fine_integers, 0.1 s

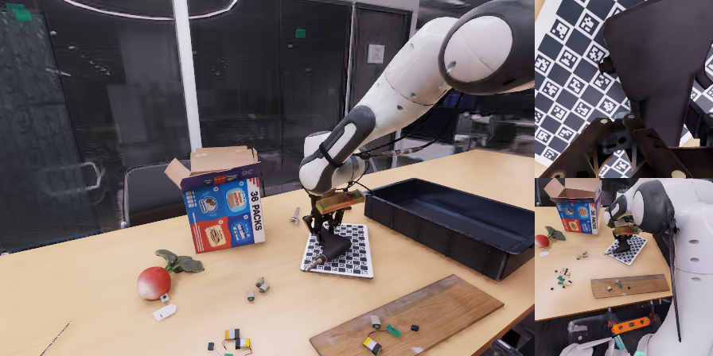R 666 -43 42, -4 -11 -99, 18 98 -12, 44. Camera 106 480 506, 83 -46 -32, -49 -87 -2
66628,-4255,4162,-2917,-30926,1795,4412

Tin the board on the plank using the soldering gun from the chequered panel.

66444,-3628,2686,-2742,-30727,1401,522
